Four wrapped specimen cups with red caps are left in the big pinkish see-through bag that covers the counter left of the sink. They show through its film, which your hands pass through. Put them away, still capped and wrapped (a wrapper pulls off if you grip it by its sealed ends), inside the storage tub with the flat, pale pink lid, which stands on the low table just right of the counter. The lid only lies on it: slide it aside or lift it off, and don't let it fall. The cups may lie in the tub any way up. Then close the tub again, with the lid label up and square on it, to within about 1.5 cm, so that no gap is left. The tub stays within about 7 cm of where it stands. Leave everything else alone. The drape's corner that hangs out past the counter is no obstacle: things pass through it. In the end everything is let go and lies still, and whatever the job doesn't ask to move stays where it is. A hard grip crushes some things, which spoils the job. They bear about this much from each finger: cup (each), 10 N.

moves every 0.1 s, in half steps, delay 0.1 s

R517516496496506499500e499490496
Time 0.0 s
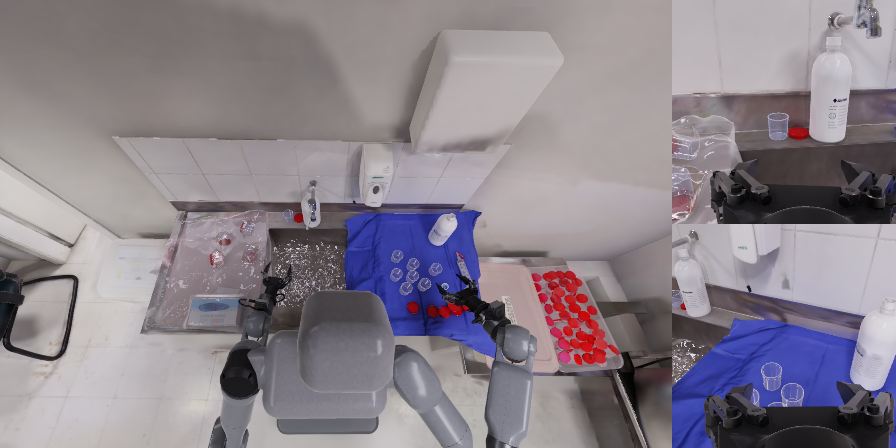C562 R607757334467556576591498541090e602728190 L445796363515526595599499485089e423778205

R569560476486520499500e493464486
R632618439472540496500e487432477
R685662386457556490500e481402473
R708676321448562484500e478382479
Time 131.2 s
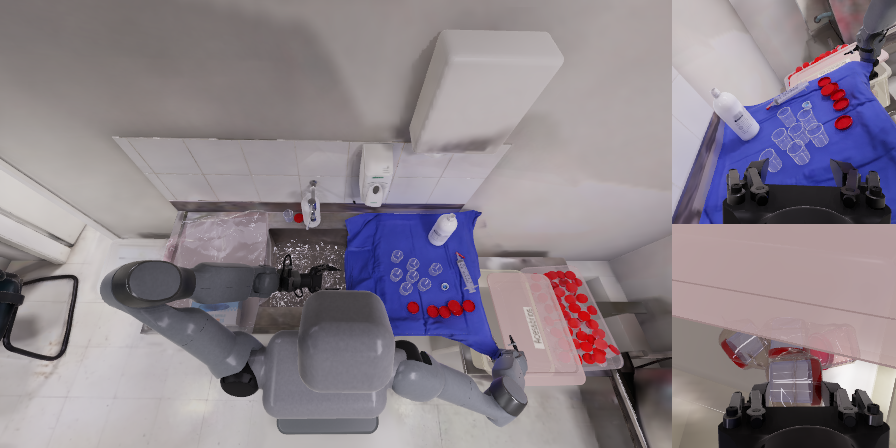C562 R697884285517594528528523407054e626747234 L509754330585549518493546412067e400643292

R500514502e486526499
R499512504
R500510502
R500510500
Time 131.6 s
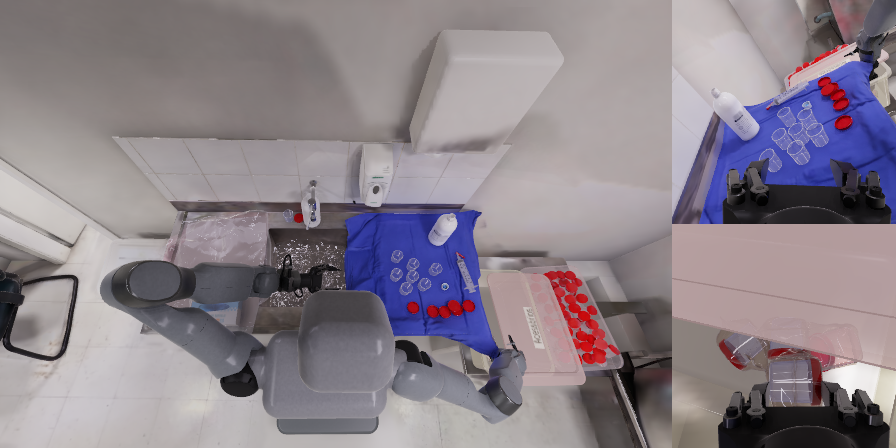C562 R697887285517594528528523407054e624751235 L509754330585549518493546412067e400643292

R498512500
R498512500
R498512500
R498512500
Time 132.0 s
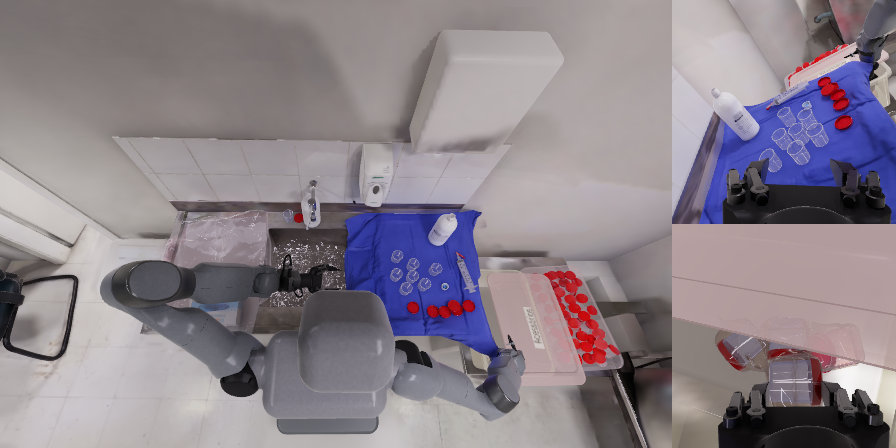C562 R698888285517594528528523407054e624753236 L509754330585549518493546412067e400643292

R498512500e488524508
R498512500e488524508
R500512502
R500506502
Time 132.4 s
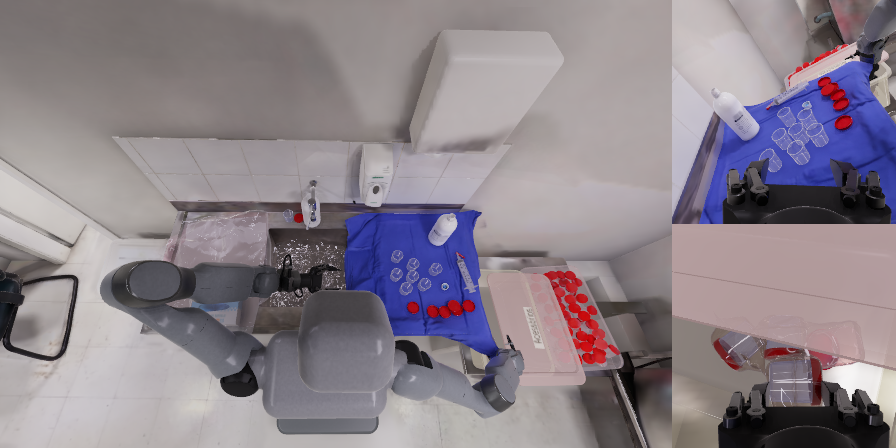C562 R698890285517594528528522407054e622756237 L509754330585549518493546412067e400643292

hold
hold
hold
hold
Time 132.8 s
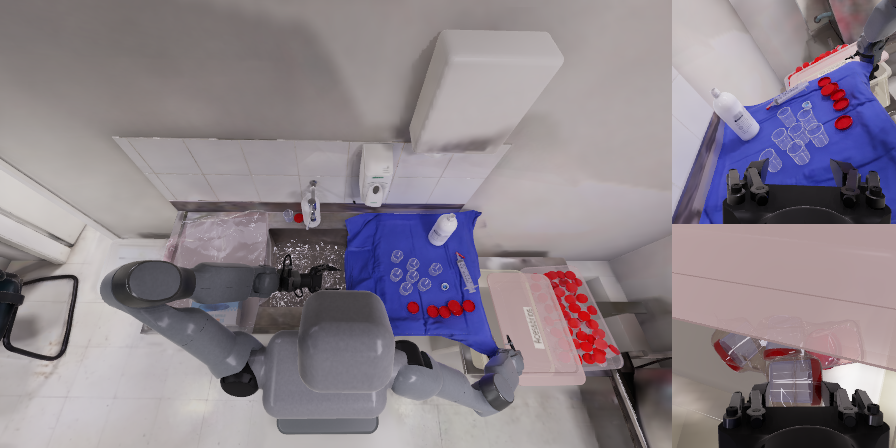C562 R698891286517594528528523407054e622756238 L509754330585549518493546412067e400643292

hold
R498502500500498502514
R498502500500498502514
R502500500500500500510
hold
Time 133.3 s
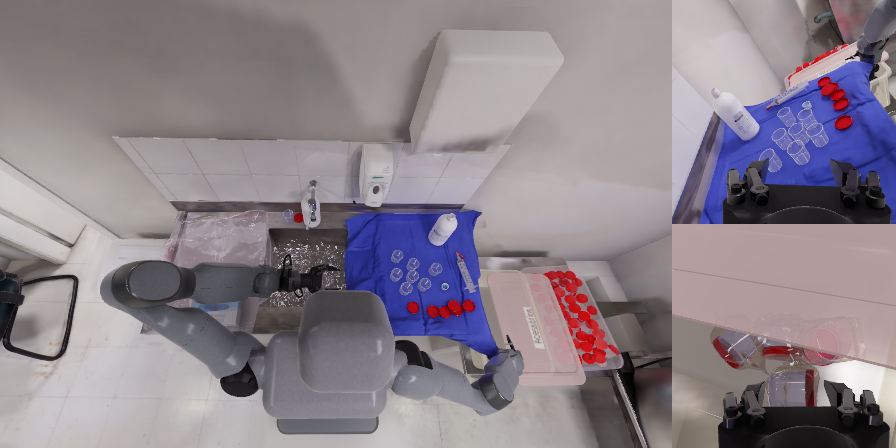C562 R697891285516595528528523407066e622757239 L509754330585549518493546412067e400643292

hold
hold
hold
R500486498
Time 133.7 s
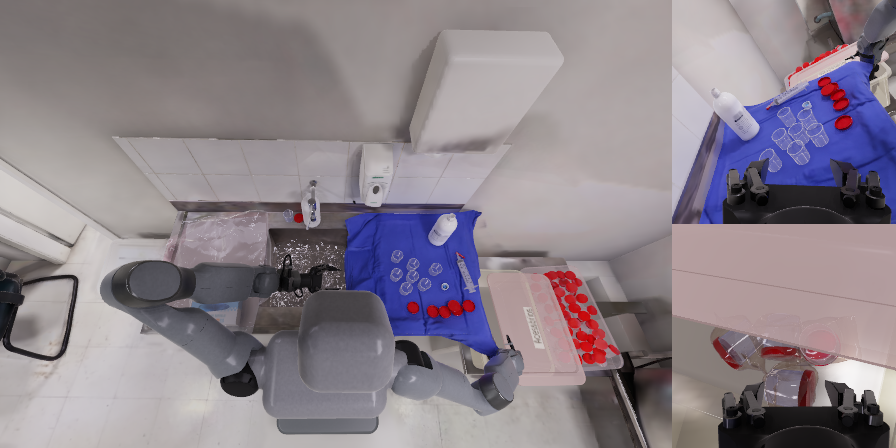C562 R697891285516595528528523407067e622756238 L509754330585549518493546412067e400643292

R499472496
R500458492
R498452489500500498500
R497440487501500496500
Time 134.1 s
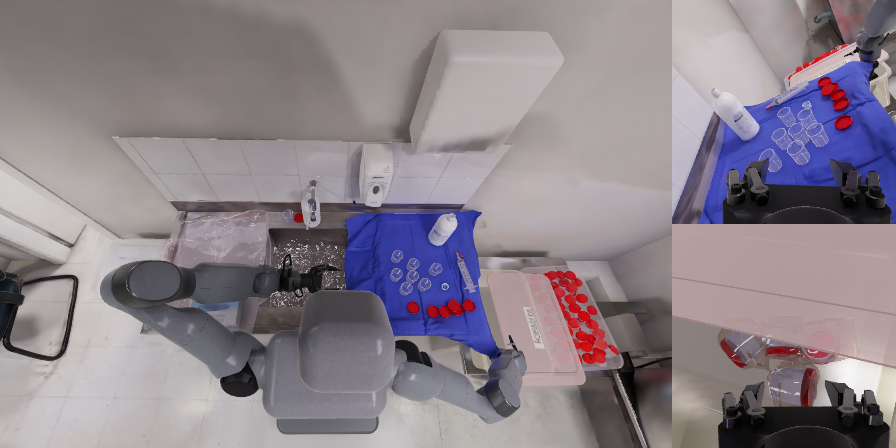C562 R697885285517594529527524407067e624750233 L509754330585549518493546412067e400643292

R493432484
R490416479497494493500e524390456
R488400479498490489500e520374455
R476396470492478488500
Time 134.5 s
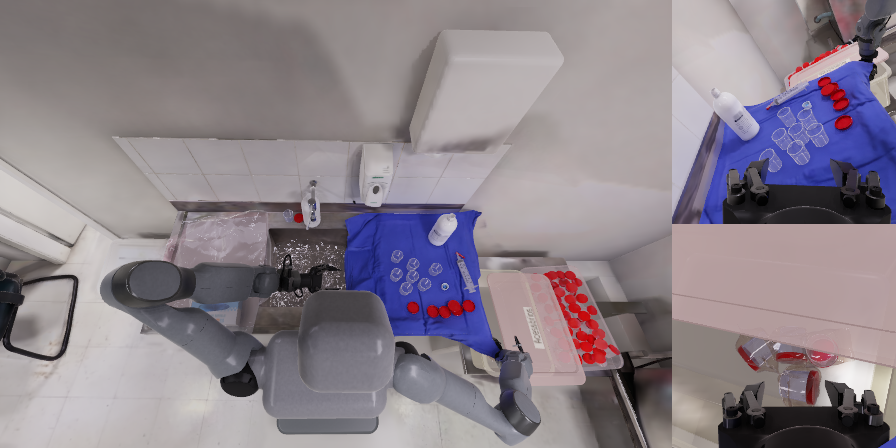C562 R696870284520593531529524407067e626734223 L509754330585549518493546412067e400643292

R476392468491470484500
R480398471489468485500
R482404471490470488500
R488398479492474488500
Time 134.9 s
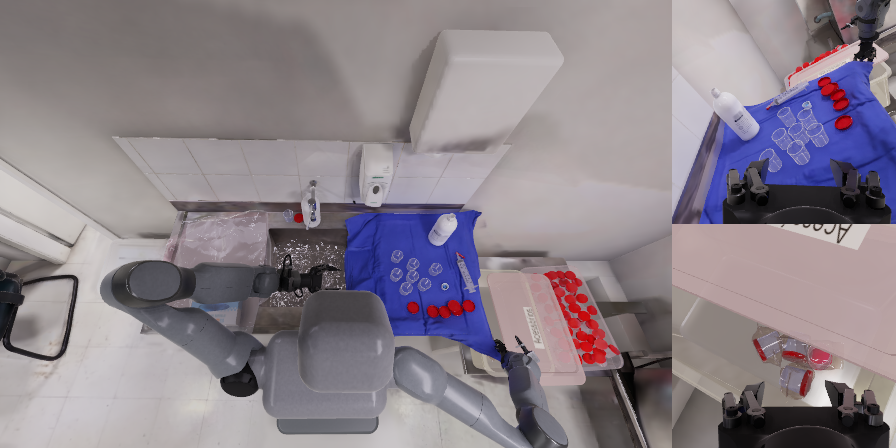C562 R692849281524592530550515415067e626713214 L509754330585549518493546412067e400643292

R490390479492480490500
R491390477490476490500e469408473
R490392473489468485500e467400480
R485396466485466484500
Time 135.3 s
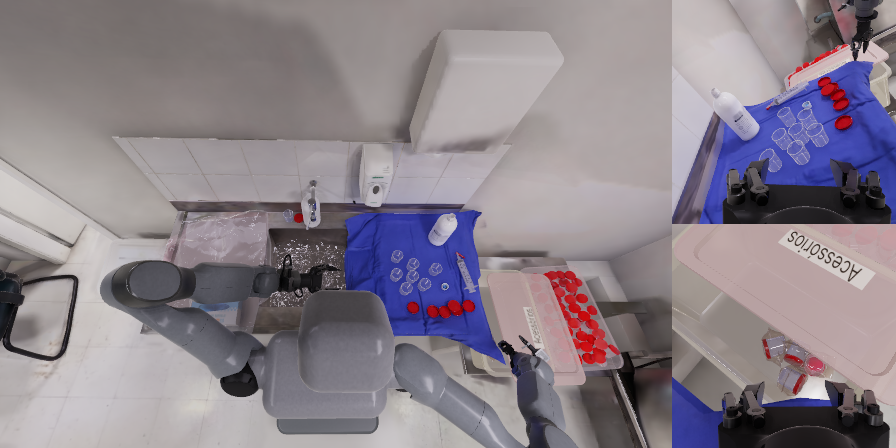C562 R689828278525592530566506425067e620697207 L509754330585549518493546412067e400643292

R485396466485468486500
R488404473488474489500
R491414475492480490500e462412506
R493452484495488495500e479438512
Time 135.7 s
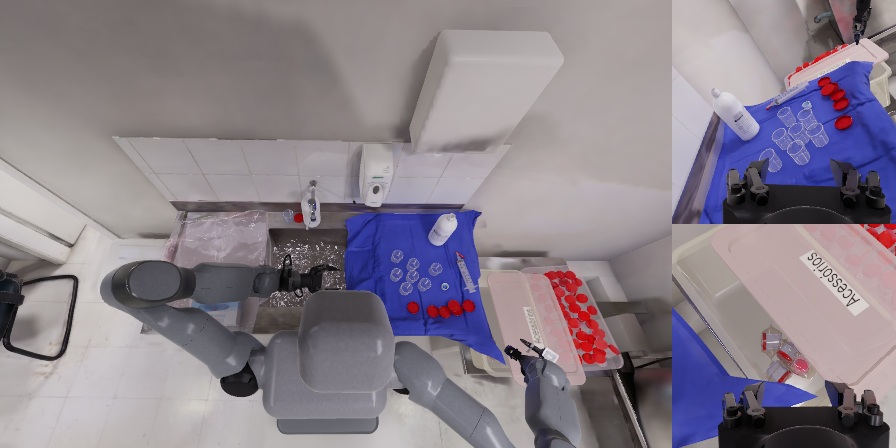C562 R686809274527592528581494441067e612682204 L509754330585549518493546412067e400643292

R498484483495496497500
R499498496
hold
hold
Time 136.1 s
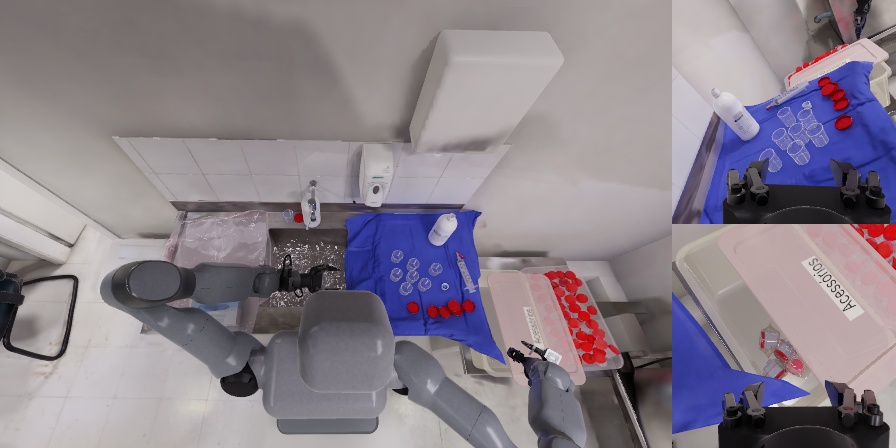C562 R685805272528592527583491444067e610675205 L509754330585549518493546412067e400643292

hold
R508502492e498502498
R526510467495502493500e500512492
R552522432489506483500e498524481
R570532399484510478500e495538474
R580540370479510473500e495550468
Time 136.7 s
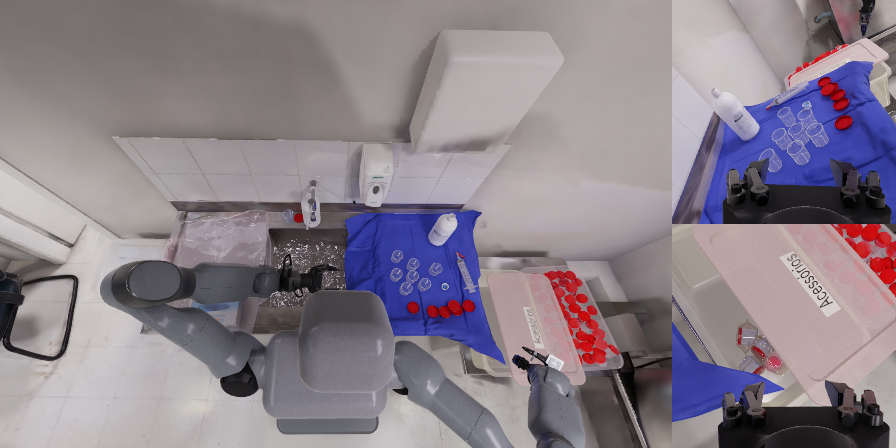C562 R693807262536591521580481444067e610679203 L509754330585549518493546412067e400643292

R585546349474510468500e494562464
R579554337472508467500e494572464
R567560337469506466500e493582466
R552564341467502466500e493592468
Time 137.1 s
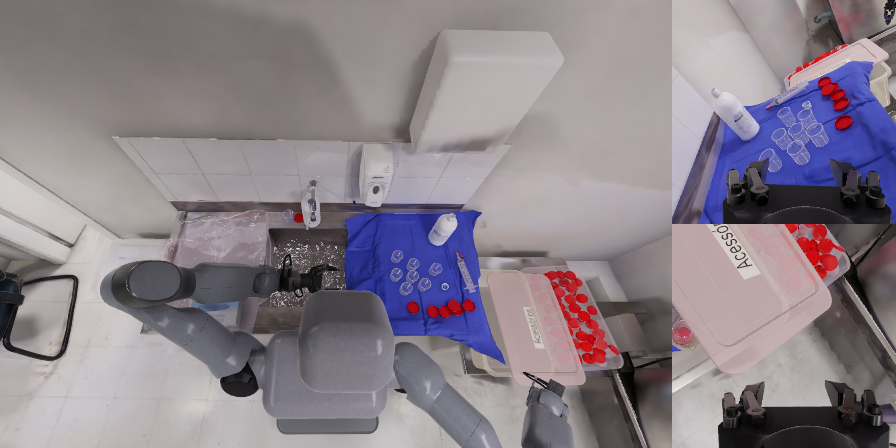C562 R711815231559581501569450448067e609691196 L509754330585549518493546412067e400643292

R533570368467496466500e492600474
R518574393467490466500e490606479
R500578434468482470500e490608488
R486582472471476473500e491608496
